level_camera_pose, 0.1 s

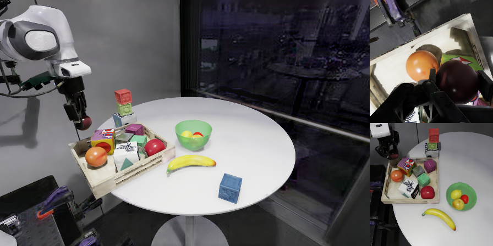R -365 306 577, 1 100 -3, -23 3 97, 52. Camera 457, 0 47 88, 100 1 0
R409576394501600497477503597052

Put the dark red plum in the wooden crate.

R404575393502600500474501597034
